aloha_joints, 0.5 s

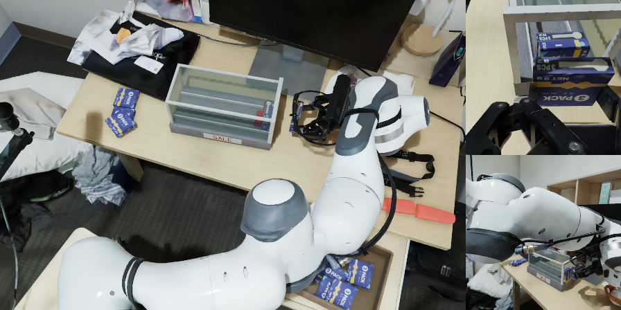R joints -55 83 57 -54 -11 96 63, 667 -154 125, -1 80 -60, 100 6 5, 65. Camera 49 -212 1122, 39 17 -90, 40 -92 0
[-0.964, 1.456, 0.991, -0.944, -0.190, 1.680, 1.105, 0.74]

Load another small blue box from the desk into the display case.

[-0.866, 1.504, 0.945, -0.838, -0.149, 1.665, 1.145, 0.74]
